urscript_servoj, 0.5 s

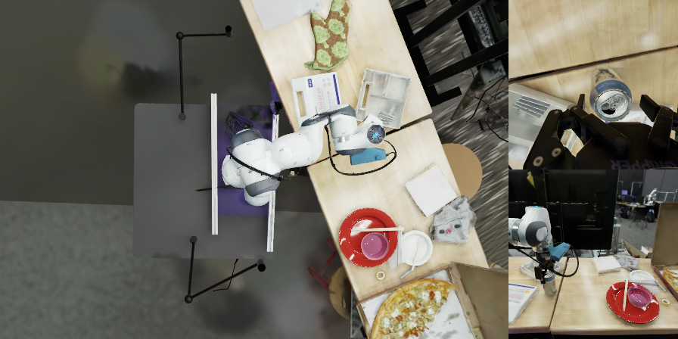R joints -4 -20 24 -149 10 131 -89, 388 142 105, 0 0 -100, -98 -18 0, 88. Camera -68 25 1988, 3 -1 -100, 100 1 3
servoj([-0.0777, -0.3436, 0.4254, -2.5943, 0.1783, 2.2777, -1.5518])
rq_move(0)

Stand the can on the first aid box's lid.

servoj([-0.0807, -0.3123, 0.4384, -2.6091, 0.1686, 2.3238, -1.5354])
